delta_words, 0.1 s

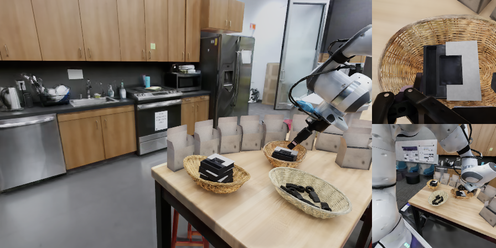R 443 346 784, -50 84 22, 60 15 79, 88. Camera 423, 0 31 95, 100 -1 0

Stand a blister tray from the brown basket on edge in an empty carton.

R down 5 tipaway 0 close 1
